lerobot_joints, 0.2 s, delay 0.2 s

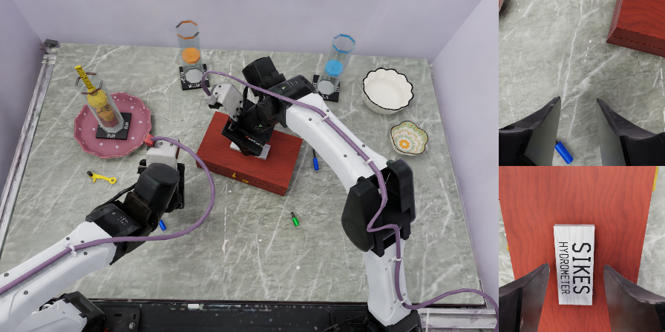R joints 31 129 115 -56 -19 -37, 408 -17 89, 12 45 -88, 95 -32 -3, 55. L joints -35 74 36 -7 -22 -22, 294 157 83, 76 -8 -64, -9 -100 2, 37. Camera 11 12 851, 40 -4 -92, 1 -100 5
{"right_j1.pos": 31.5, "right_j2.pos": 129.3, "right_j3.pos": 115.4, "right_j4.pos": -55.7, "right_j5.pos": -18.6, "right_j6.pos": -36.6, "right_grip.pos": 61, "left_j1.pos": -35.3, "left_j2.pos": 74.0, "left_j3.pos": 36.4, "left_j4.pos": -6.7, "left_j5.pos": -22.1, "left_j6.pos": -22.0, "left_grip.pos": 42}

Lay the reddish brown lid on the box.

{"right_j1.pos": 29.0, "right_j2.pos": 116.0, "right_j3.pos": 102.8, "right_j4.pos": -49.4, "right_j5.pos": -14.8, "right_j6.pos": -27.0, "right_grip.pos": 62, "left_j1.pos": -54.6, "left_j2.pos": 80.4, "left_j3.pos": 43.6, "left_j4.pos": -44.8, "left_j5.pos": -48.9, "left_j6.pos": -78.5, "left_grip.pos": 42}
